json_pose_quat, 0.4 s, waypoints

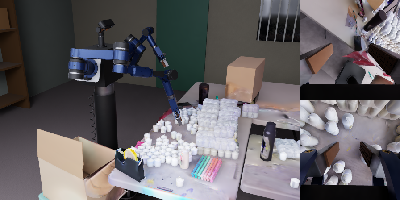R 547 -100 86, 33 10 -94, 27 -96 -1, 47. L 273 485 298, 55 0 -83, 47 -83 31, 75. Camera 932 -1742 847, -32 88 -34, 94 34 0
{"right": {"position": [0.547, -0.100, 0.086], "rotation": [0.029, -0.976, -0.133, -0.173], "gripper": 0.047}, "left": {"position": [0.273, 0.485, 0.298], "rotation": [0.086, 0.915, 0.283, 0.276], "gripper": 0.075}}

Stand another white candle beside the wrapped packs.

{"right": {"position": [0.515, -0.169, 0.079], "rotation": [0.001, -0.982, 0.001, -0.189], "gripper": 0.049}}
